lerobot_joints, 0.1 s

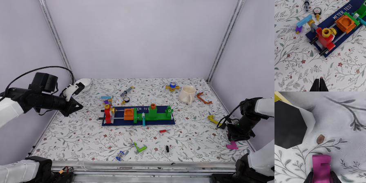R joints -23 87 40 -43 0 -19, 203 -483 13, 1 0 -100, -7 -100 0, 21. L joints -11 58 52 -46 19 22, 255 293 206, 51 -43 -74, -65 -76 0, 0. Camera -173 6 660, 77 2 -64, 1 -100 -2
{"right_j1.pos": -23.2, "right_j2.pos": 87.4, "right_j3.pos": 40.4, "right_j4.pos": -43.1, "right_j5.pos": -0.2, "right_j6.pos": -19.3, "right_grip.pos": 24, "left_j1.pos": -10.8, "left_j2.pos": 57.8, "left_j3.pos": 52.1, "left_j4.pos": -46.3, "left_j5.pos": 19.0, "left_j6.pos": 21.9, "left_grip.pos": 0}

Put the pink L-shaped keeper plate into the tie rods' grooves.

{"right_j1.pos": -20.9, "right_j2.pos": 85.0, "right_j3.pos": 43.0, "right_j4.pos": -49.6, "right_j5.pos": -2.9, "right_j6.pos": -16.1, "right_grip.pos": 0, "left_j1.pos": -15.8, "left_j2.pos": 59.6, "left_j3.pos": 54.9, "left_j4.pos": -47.6, "left_j5.pos": 16.7, "left_j6.pos": 20.0, "left_grip.pos": 0}
